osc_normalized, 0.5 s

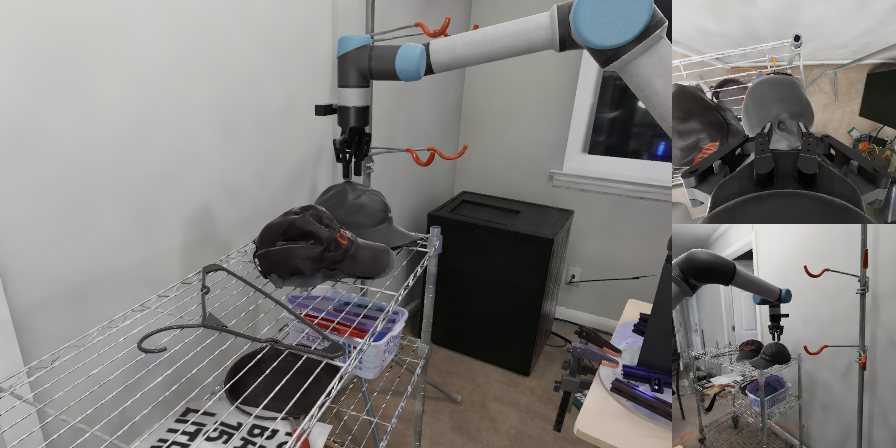R 702 348 152, 0 -1 -100, 9 -100 0, 40. Camera 38 1210 406, 60 -72 -34, -77 -64 0

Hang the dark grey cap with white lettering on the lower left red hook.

[-0.001, 0.003, -0.050, 0.000, 0.000, 0.000, 0.06]
